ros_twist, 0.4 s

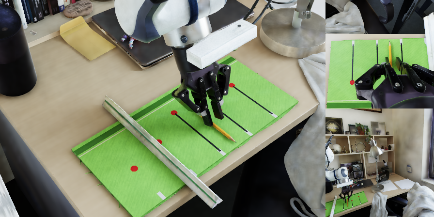R 486 196 33, -28 -35 -90, -76 65 -2, 25. Camera -151 173 701, 69 13 -71, 18 -98 -1

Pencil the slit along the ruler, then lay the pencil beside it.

twist: {linear: {x: -0.001, y: -0.001, z: -0.018}, angular: {x: -0.01, y: 0.01, z: 0.00}}
gripper: {position: 0.024}
